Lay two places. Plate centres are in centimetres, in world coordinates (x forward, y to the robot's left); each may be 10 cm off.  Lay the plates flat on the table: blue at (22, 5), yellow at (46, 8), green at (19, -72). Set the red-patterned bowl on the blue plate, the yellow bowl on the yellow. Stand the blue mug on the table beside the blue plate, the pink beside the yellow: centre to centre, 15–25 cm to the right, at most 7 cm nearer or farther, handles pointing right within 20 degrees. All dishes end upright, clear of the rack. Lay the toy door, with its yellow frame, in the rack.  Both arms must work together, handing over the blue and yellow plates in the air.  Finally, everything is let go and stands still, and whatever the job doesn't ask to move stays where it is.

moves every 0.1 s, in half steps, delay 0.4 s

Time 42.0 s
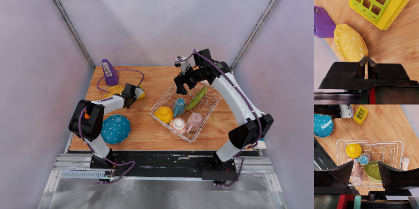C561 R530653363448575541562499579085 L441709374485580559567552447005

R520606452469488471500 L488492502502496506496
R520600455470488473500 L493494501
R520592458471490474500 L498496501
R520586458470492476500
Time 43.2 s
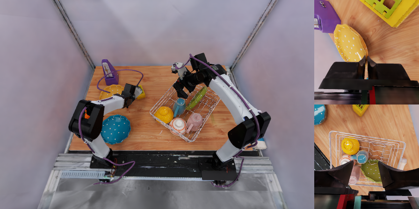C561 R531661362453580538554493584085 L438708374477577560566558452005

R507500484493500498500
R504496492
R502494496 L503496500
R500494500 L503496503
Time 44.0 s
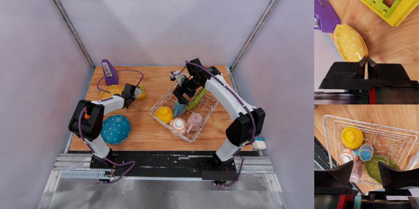C561 R534669357460588525552499586085 L438708374476577559566558451005

R497492505
R497492505
R497492505
R494516499 L500506500
R492536494500500503500 L500510500
R491554486 L500514497499500498496
R493546485 L500516497
R488534492 L500522497
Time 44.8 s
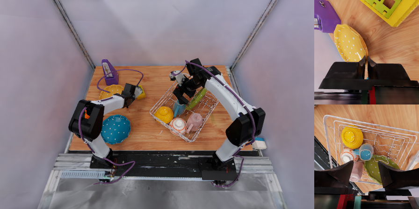C561 R534669357460588526552498586085 L438707374476577559566558452005

R486522499504500505500 L499526496496500498497
R486524499 L499530496
R488526495 L498532494493500498496
R489520493 L498532494
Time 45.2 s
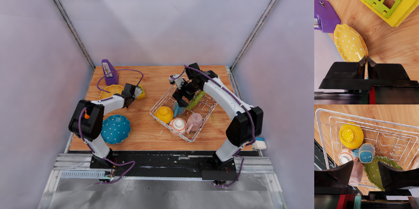C561 R534676356460589524551500586085 L438707374476577559566558452005

R489520493 L499536493493500498496
R491522495501502504500 L499538493493502498497
R489524496 L501540492493502498497
R489528496 L500542490493502498496
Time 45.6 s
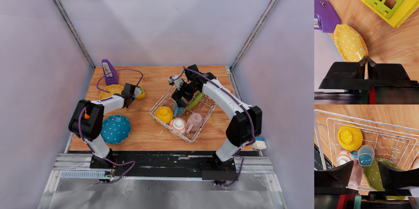C561 R533679357459588526551499586085 L437708375477577559566557452005

R489518496 L500540490493502501496
R491516495 L498540488493502501496
R492516491 L497538487493500501496
R495518488 L499536486493500501497
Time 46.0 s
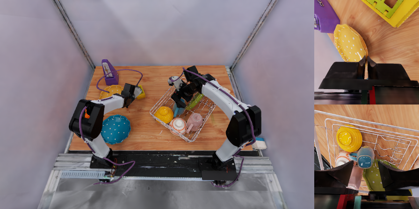C561 R532681358459587527552498586085 L437708375477577559567557452005

R495518488 L499534486493502501497
R494518487 L499534486493500501496
R495516488 L499532486493500501496
R496510493 L498524488494500499496
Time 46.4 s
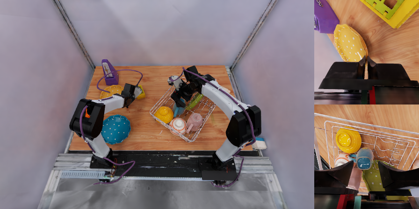C561 R531681359458586528552497586085 L437709375477577559567557452005

R499504498 L501512492
L501510492
L501510492
L501508492
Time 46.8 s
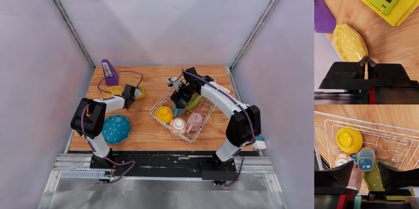C561 R531683358458587527552499586085 L437712374477578558566556451005

L501508492
L501508492
L501508492
L499508493
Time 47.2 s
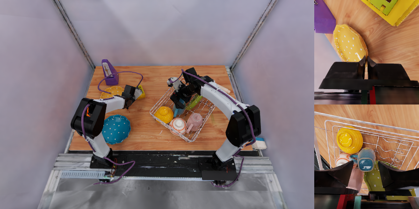C561 R531683358458587527552499585085 L437712374477578558566557451005

L501508494
L501506494
L501506494
L501506494
L501506494
L501506494
L501506494
L501506494
L501506494
L501506494
R502500499502500499460 L496500498496500498539
R502500499502500499460 L490496500497500500539
R502498499503500500460 L484490506497502500532
R503494500502500499460 L490496503493506498500
R503494500502500499460 L494498499493508501500
R503494500502500499460 L496498498494508502500
R503494500 L500498497495508504500
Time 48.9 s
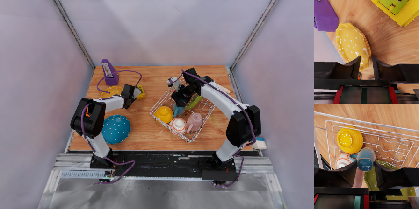C561 R530683358457586527552499585059 L435711375475577559567558454041

R503494500 L502498499495508504500
R495476504 L514474489494508502500
R486456509 L526452478496508501500
R477430513 L539426463499504486500
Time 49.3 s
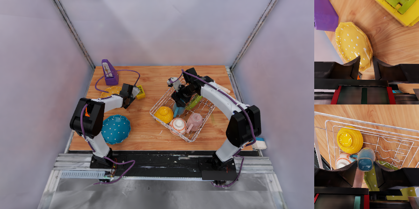C561 R530683357457586527552499585059 L434711376476578558569556454042

R468408521 L549400455506498469500
R471388516 L557388456513494456500
R480380504 L559392455515492449500
R487386487496506508490 L556412454510492446500
R489396480492508512490 L553428451504492445500
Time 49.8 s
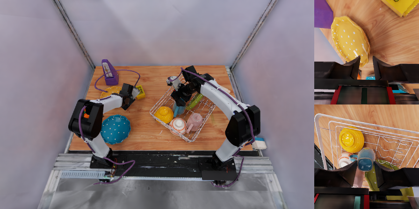C561 R529676358458587526551499586059 L435707370479582553571550451042

R482430471483512524490 L546440455501492445500
R468456467476514537490 L543446457500492443500
R459476466472516548490 L535448464501490442500
R454474466472518554490 L535450466501490442500
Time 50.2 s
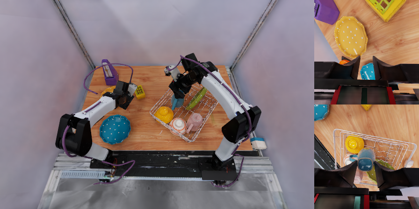C561 R526659359456585529552498585059 L442694362495582556584534458042

R453458471479520559490 L536454465501490442500
R448436481485520564490 L536458462499492442500
R442428483488520567490 L538458461499492442500
R440428484486518568490 L538454461499494442500
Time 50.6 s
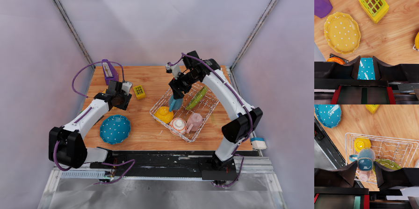C561 R523658354450584520556514582059 L445688357510583556592513464042

R440432484486516568490 L541452461501494442500
R442430486483516568490 L541452461501494442500
R444426489483514568490 L540452460501494442500
R446420490483512568490 L538450461500494440500
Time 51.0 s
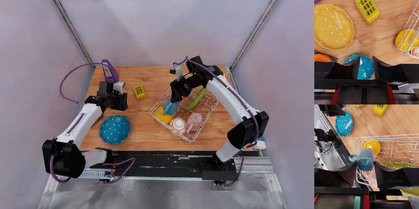C561 R519658348436575516560536571059 L447683352527579555595487472042

R448416491486510565490 L536448462500496440500
R453414490488508564490 L538446464503496441500
R456414490488506561490 L538444461503498441500
R459412487491502559490 L536442462503498441500
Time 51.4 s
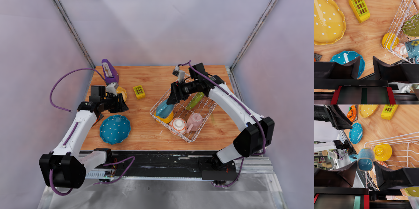C561 R514658344423561515557558558059 L450677346542571557590461481042

R460410486493500558490 L535438466506498441500
R463410484493500555490 L533436468506498441500
R465410479495498553490 L532436466507498442500
R465410477496498552490 L528434464507500442500
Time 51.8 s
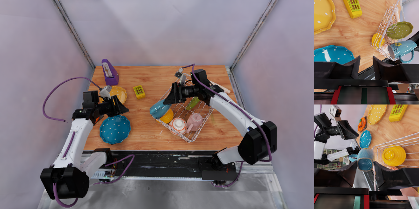C561 R509656342413546516549576544059 L453672339555560558577437491042

R468410474496496552490 L525432464507500442500
R471410474498498551490 L524432463506500444500
R474410475498498551490 L521432462504502445500
R477410475498500551490 L520432461504502448500
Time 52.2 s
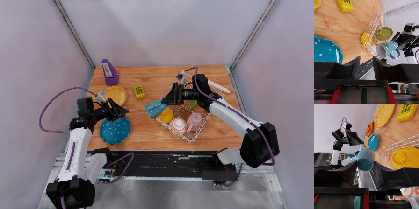C561 R506654341407532517537588531059 L455667334565545561558418499042

R480408475498502551490 L516434463503504451500
R481410480496504552490 L516438463502504455500
R482412481495506553490 L519444466501506460500
R485416484496506552490 L520448468502506467500
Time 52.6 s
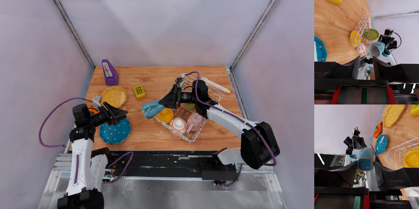C561 R502652338403519516522595520059 L457660329571528565533406504042

R489428493498508545490 L518460478502506477500
R494436502504508536490 L518470488505506488500
R499440508509508526490 L522478495508506494500
R502444509511508522490 L524486498510506500500
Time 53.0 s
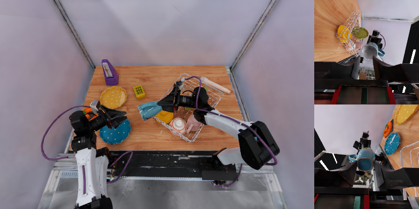C561 R500648333401505516506599511059 L458653324573513567510401508042

R501452507512506518490 L524488504513502503500
R501456507511506517490 L519488508514498504500
R501460507511506514490 L516488510515496503500
R501466504510504512490 L509490508517496504500
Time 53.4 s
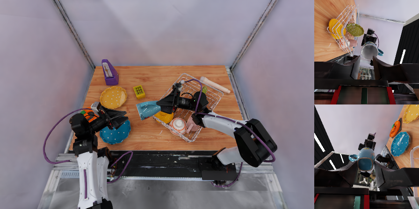C561 R499646332401496516497600507059 L460650322576509565500401513042

R500472503510502510490 L504488507517496504500
R500478500509502508490 L501486504518496506500
R500486500508500504490 L503486503518498506500
R500490500 L503488500518498506500
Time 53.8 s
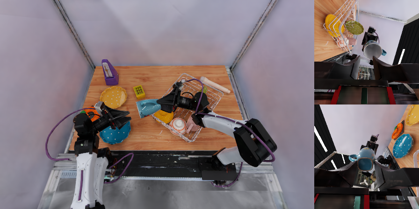C561 R499643333402492519493599507059 L463650323577509563499401515042

R498494501 L504486499518500506500
R498496501 L504488499515500506500
R498496501 L503492500511500504500
L501496502508500504500
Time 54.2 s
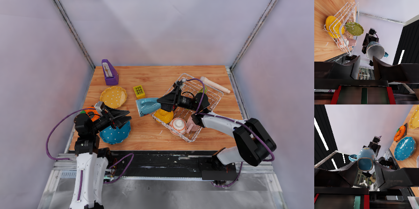C561 R499641333403488519490599511059 L463650323576509565499401514042

L498500501
hold
R500504500
R500504500
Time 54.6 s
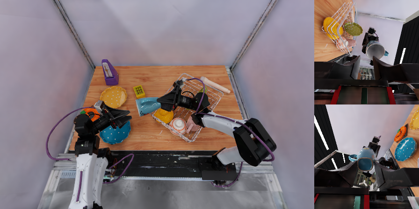C561 R499640333403487519489599512059 L464649323576506565500400509042

R500504500
hold
hold
hold
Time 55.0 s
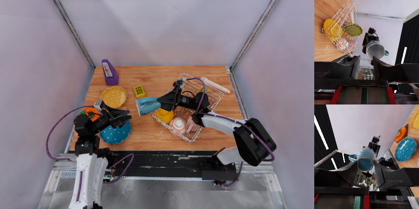C561 R499640333403487519489599513059 L464648323576505565502400506042

hold
hold
hold
hold
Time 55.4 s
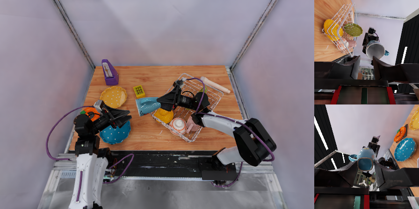C561 R499640333403487519490599512059 L464649323576506565502400506042

L529504497495506497500
L552506497492510494500
L563508498491510492500
L539502510492500494500
L523494531496488495500
L518488537499484496500
